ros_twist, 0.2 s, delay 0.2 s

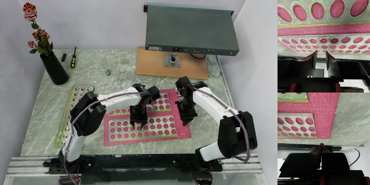R 184 -241 76, -2 -1 -100, 12 -99 1, 0. L 187 -8 36, -3 5 -100, 0 -100 -5, 31. Camera -170 6 949, 52 -2 -85, -2 -100 1

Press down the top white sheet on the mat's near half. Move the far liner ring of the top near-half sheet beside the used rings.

right_twist: {linear: {x: -0.004, y: 0.096, z: -0.023}, angular: {x: -0.02, y: 0.00, z: -0.01}}
right_gripper: {position: 0.000}
left_twist: {linear: {x: 0.032, y: 0.094, z: 0.011}, angular: {x: -0.01, y: 0.01, z: -0.36}}
left_gripper: {position: 0.044}
